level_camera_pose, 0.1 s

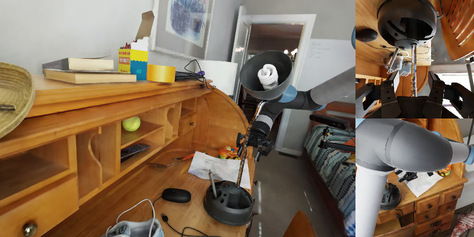R 286 287 646, -49 50 -71, 82 0 -57, 50. Camera 645, 2 26 97, 100 -10 0
R572572412451550429582500443050

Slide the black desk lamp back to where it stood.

R572571412451550429583500443050
